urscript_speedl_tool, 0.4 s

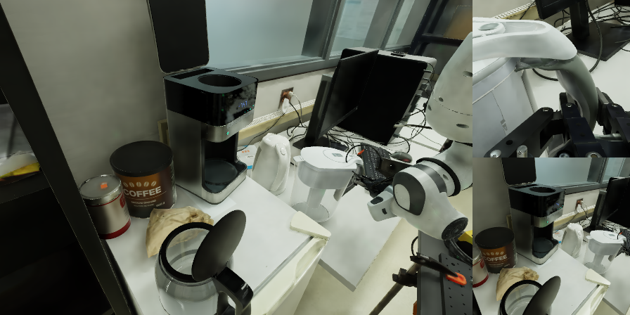R 478 485 661, -14 30 94, 98 19 9, 22. Camera 523, 4 55 83, 100 -8 0

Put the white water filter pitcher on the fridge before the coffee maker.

speedl(in_tool([0.012, -0.002, -0.007, 0.00, -0.01, -0.01]), a=5)
rq_move(254)
